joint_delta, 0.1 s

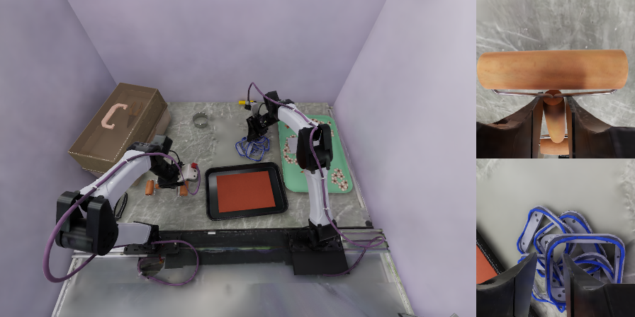R joints 16 138 116 -48 -39 -23, 464 -80 59, 8 67 -73, 73 -54 -42, 31. L joints -12 77 52 -60 19 75, 216 237 92, 0 -34 -94, -100 -3 1, 23. Camera -120 9 862, 50 -3 -86, -2 -100 2

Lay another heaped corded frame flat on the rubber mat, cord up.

R500500500500500500495 L500500500500500500477
